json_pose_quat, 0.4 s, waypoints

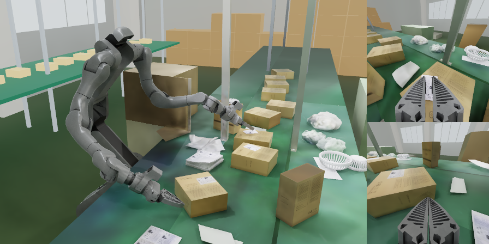R 538 -482 52, 78 32 -53, 38 -92 0, 0. L 689 370 121, 64 53 -56, 64 -77 1, 21. Camera 986 -1665 893, -33 88 -34, 94 35 0
{"right": {"position": [0.538, -0.482, 0.052], "rotation": [0.092, -0.858, -0.170, -0.476], "gripper": 0.000}, "left": {"position": [0.689, 0.370, 0.121], "rotation": [0.158, -0.829, -0.303, -0.443], "gripper": 0.021}}

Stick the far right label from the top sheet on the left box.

{"right": {"rotation": [0.092, -0.859, -0.170, -0.475]}, "left": {"position": [0.683, 0.371, 0.105], "rotation": [0.160, -0.827, -0.301, -0.448]}}
